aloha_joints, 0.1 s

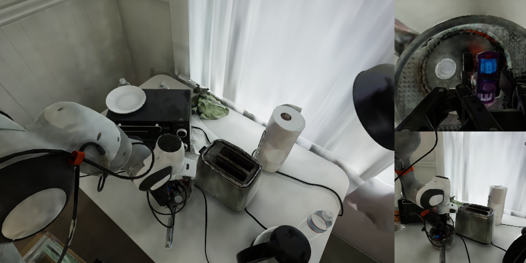R joints -8 16 2 -144 11 160 2, 461 -41 48, 2 9 -100, 31 95 9, 45. Camera 178 -328 913, 53 31 -79, 51 -86 0
[-0.137, 0.271, 0.027, -2.506, 0.200, 2.796, 0.035, 0.51]

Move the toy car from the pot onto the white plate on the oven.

[-0.147, 0.275, 0.036, -2.507, 0.241, 2.811, -0.005, 0.05]
